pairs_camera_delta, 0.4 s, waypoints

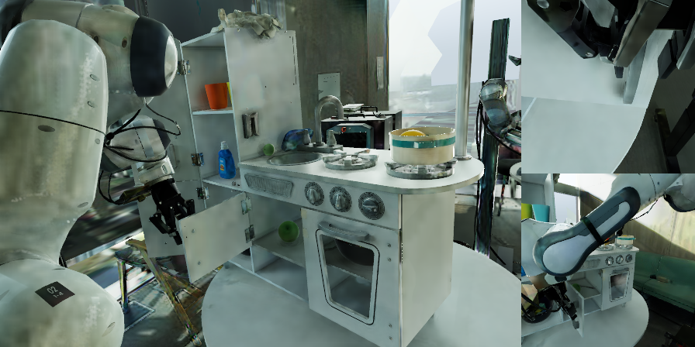R -208 175 902, 40 92 0, -60 26 -76, 38. Camera 204, -10 -96 -24

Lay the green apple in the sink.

position x=-31 y=-104 z=-11 rotation rx=-6.6 ry=-17.3 rz=-17.2 grip=-1
